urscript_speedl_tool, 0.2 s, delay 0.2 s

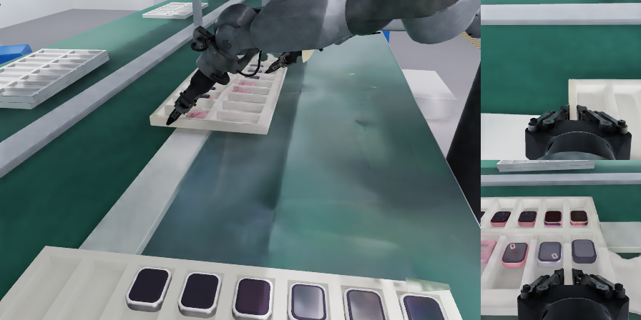R 87 383 1166, -78 61 15, 19 0 98, 14. L -178 379 781, -64 76 13, 19 0 98, 13. Camera 425, -1 54 84, 100 1 0

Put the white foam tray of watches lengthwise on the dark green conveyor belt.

speedl(in_tool([0.014, -0.003, 0.018, -0.02, 0.00, 0.01]), a=5) # right
rq_move(255) # right
speedl(in_tool([0.028, 0.000, 0.023, 0.00, 0.00, 0.00]), a=5) # left
rq_move(255) # left
